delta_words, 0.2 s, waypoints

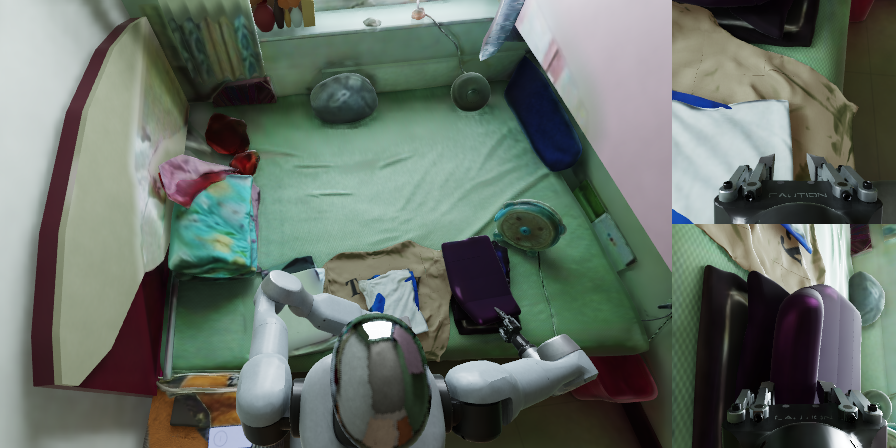R 599 1384 366, -29 40 87, -1 -91 42, 44. L 249 1397 288, 49 86 11, 23 0 -97, 37. Camera 1462, -2 87 49, 100 2 0

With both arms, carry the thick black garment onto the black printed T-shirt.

R right 4 up 5 away 1 tipright 1 open 13 L right 0 tipaway 0 close 2
